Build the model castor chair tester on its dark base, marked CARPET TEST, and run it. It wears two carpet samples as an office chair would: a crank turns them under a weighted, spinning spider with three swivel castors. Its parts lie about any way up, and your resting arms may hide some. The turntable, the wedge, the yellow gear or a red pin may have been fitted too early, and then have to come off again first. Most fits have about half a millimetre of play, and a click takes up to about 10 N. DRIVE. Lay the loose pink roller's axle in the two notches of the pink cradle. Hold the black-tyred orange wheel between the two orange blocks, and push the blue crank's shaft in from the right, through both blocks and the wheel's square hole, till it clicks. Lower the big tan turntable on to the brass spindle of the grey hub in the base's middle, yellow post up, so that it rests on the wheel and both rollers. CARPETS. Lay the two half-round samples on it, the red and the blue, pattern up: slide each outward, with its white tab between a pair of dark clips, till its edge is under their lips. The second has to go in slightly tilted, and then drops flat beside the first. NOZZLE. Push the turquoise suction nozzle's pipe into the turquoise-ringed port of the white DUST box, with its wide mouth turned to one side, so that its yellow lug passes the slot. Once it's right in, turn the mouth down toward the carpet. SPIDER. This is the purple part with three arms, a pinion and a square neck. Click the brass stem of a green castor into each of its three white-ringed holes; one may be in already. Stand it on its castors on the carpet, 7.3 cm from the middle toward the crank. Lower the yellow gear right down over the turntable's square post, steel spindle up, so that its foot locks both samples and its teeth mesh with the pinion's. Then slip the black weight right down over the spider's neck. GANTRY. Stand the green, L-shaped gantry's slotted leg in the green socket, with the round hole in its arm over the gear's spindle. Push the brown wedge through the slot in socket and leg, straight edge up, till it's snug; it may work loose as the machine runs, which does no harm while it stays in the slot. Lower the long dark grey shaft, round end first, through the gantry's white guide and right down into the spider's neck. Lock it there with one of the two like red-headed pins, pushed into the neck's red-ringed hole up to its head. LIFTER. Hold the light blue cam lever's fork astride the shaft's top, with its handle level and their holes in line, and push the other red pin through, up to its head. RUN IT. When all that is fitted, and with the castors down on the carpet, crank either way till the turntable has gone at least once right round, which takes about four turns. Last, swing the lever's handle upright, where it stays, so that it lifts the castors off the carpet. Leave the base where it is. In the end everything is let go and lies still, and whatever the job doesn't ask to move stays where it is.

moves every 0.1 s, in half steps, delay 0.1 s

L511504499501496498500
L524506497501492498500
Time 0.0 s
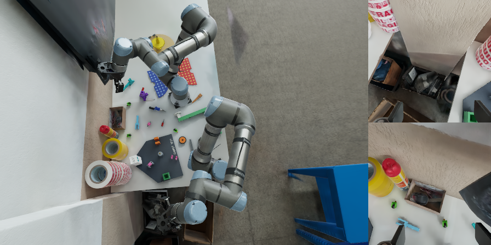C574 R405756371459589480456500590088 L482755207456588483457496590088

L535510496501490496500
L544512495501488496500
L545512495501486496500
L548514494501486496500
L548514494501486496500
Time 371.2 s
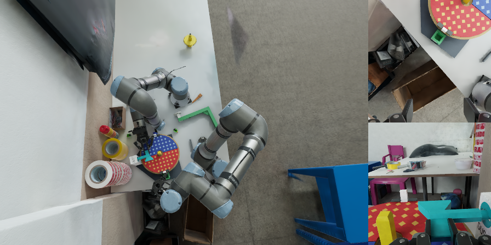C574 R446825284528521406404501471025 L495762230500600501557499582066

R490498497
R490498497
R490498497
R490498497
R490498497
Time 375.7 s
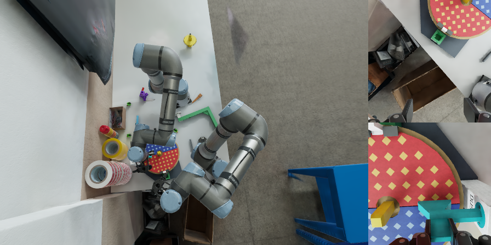C574 R444820281496599510404499472025 L495762230500600501557499582066

R504502495531500510490
R504502495523500507490
R503502497515500505490
R503502497510500503490
hold
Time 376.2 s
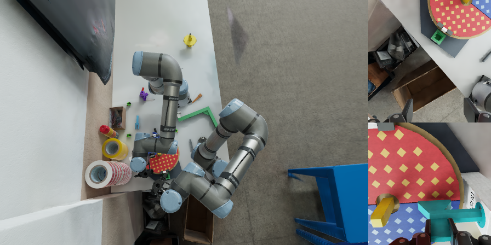C574 R444820281492597524404499472025 L495762230500600501557499582066

hold
hold
hold
hold
hold
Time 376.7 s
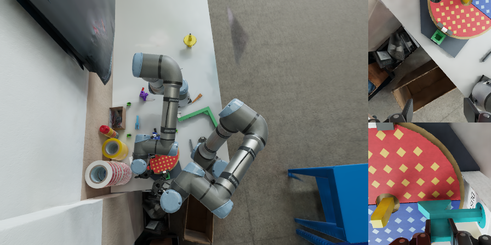C574 R445820281491596526404499472025 L495762230500600501557499582066

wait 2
R500500500498500499514
R500500500498500499514
R500500500498500499514
R500500500498500499514
R500500500498500499514
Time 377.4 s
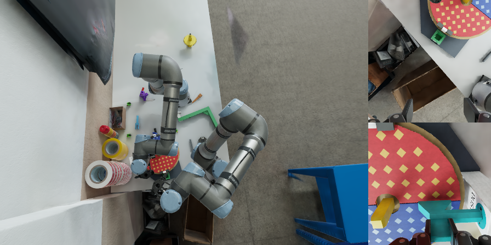C574 R445820280491596526404499472032 L495762230500600501557499582066

hold
hold
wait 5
R501488496
R502474492
R505440483
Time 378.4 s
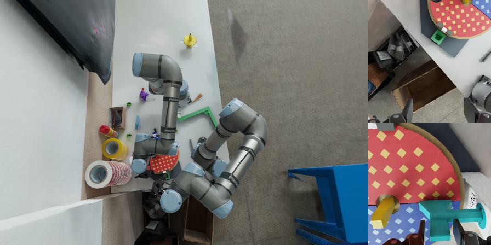C574 R445820281491596525404499472039 L495762230500600501557499582066

R508408473
R508418475
R508438482
R506462489
R504480493
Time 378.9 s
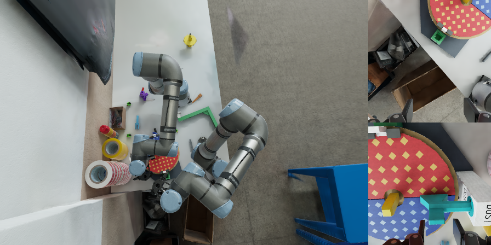C574 R445810278491596525404499472039 L495762230500600501557499582066

R503490497
R501494496
hold
hold
hold
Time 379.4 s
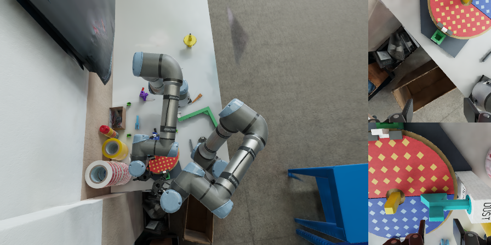C574 R446808277491596525404499472039 L495762230500600501557499582066

hold
hold
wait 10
R498496512500502500500 L495504509499502502477
R497494522500506500500 L492508520499506502477
R496490534498508499500 L486512531499508502477
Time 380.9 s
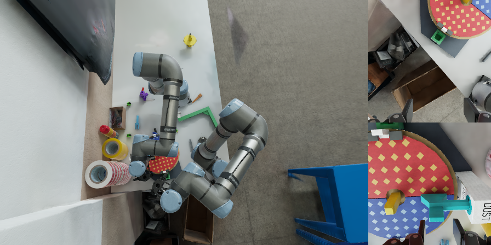C574 R446808277491596525404499472039 L495763230500600501557499582066

R496484541498510499500 L484514537501508503490
R496484545496512499500 L483516541501510503485
R496482545496512499500 L482516543501510503500
R496484547496512499500 L482516545501510503500
R494484544498512499500 L482516543501508503500
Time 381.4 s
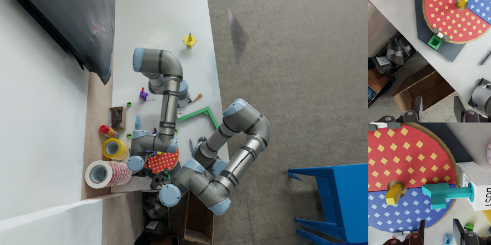C574 R445807283493597525403499477039 L493765235499600501561500580043

R494484544498512499500 L480516542499508502500
R494482544498512499500 L480516542499508502500
R496482547498512499500 L480516544500510500500
R496482547496512499500 L482516545502510501500
R496482547496514501500 L482516545502510501500
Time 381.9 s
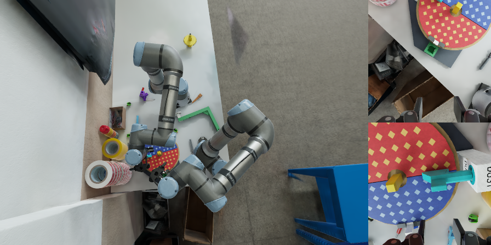C574 R444805290495597524402499483039 L490767242498600501564500577043

R496484547496514501500 L482516545501510503500
R494484546496514501500 L482518545501510503500
R494484544498512499500 L482516543501508503500
R494484544498512499500 L482516543501508503500
R494484546498512499500 L482516543501508503500
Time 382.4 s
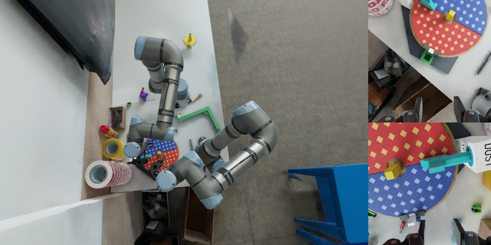C574 R443803297496597523401499489039 L487769248498600502568500573043

R496484547498512499500 L480516544502510501500
R496484547496512499500 L480518544502510501500
R496482547496512499500 L480518544502510501500
R496482547496512499500 L480518544502510501500
R496482547498514499500 L482518545501510503500
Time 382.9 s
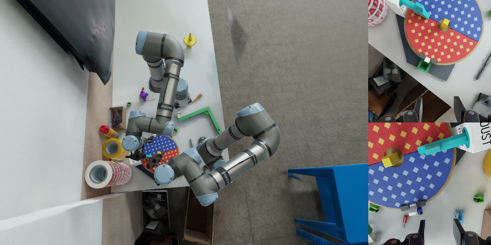C574 R443801303498597522400499495039 L485771254497600503571500570043

R494484544498512499500 L482516543501510503500
R494484544497512501500 L482516543501510503500
R494484546497512501500 L482516543501508503500
R496484547497512501500 L482516545502508501500
R496484547496514501500 L482518545502508501500
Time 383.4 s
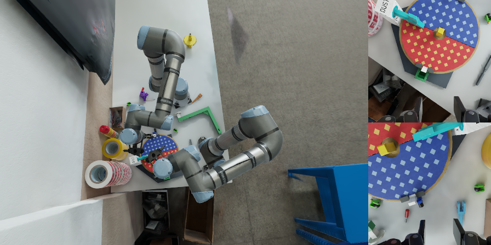C574 R442798310499598521400499502039 L482774261496600504575500566043

R496484547496514499500 L482518545502510501500
R496484547496514499500 L482518545502510501500
R496484547498512499500 L480518544501510503500
R494484546498512499500 L480516542501510503500
R494484546498512499500 L482516543501510503500
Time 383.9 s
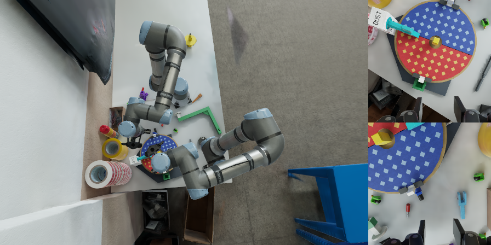C574 R441796317501598520400499508039 L479776267496600505578500563043

R494484546497512501500 L482516543502510501500
R496484547497512501500 L482516545502510501500
R496484547497512501500 L482518545502508501500
R496484547496512501500 L482518545502508501500
R496484547496514499500 L482518545502508501500
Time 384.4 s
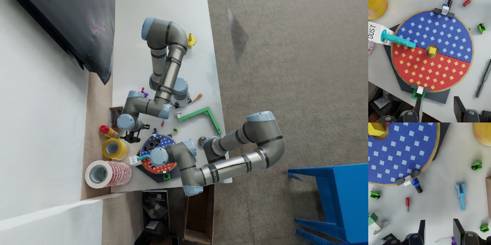C574 R440794324501598519401499514039 L476779274495600506581500559043

R496484547496514499500 L482518545502510501500
R494484544498512499500 L482516543501510503500
R494484544497512501500 L482516543501510503500
R494484544497512501500 L482516545501510503500
R496484547497512501500 L482516545502510501500
